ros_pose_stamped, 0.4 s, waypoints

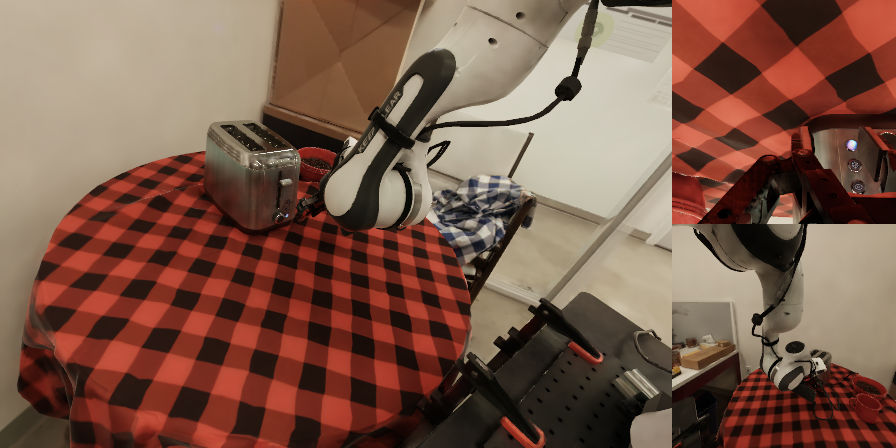R 662 4 66, 53 6 -85, -10 99 0, 38. Camera 177 411 487, 57 -60 -56, -59 -77 23
pose: {position: {x: 0.6618, y: 0.0036, z: 0.0659}, orientation: {x: -0.049, y: 0.960, z: 0.015, w: 0.275}}
gripper: {position: 0.0383}

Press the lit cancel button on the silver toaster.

pose: {position: {x: 0.6119, y: -0.0069, z: 0.1726}, orientation: {x: -0.049, y: 0.970, z: 0.017, w: 0.239}}
gripper: {position: 0.0876}
